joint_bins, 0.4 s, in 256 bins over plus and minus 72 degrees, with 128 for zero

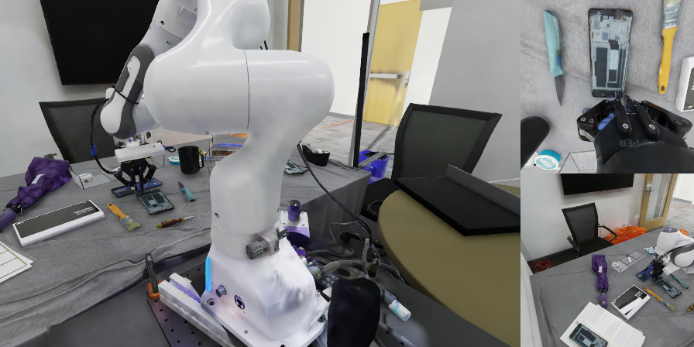R joints -28 43 30 -113 -38 147 28, 592 27 19, 0 0 -100, 4 100 0, 14. Camera -315 224 433, 72 -58 -38, -63 -78 0

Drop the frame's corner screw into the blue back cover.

128 128 128 128 128 128 128 0
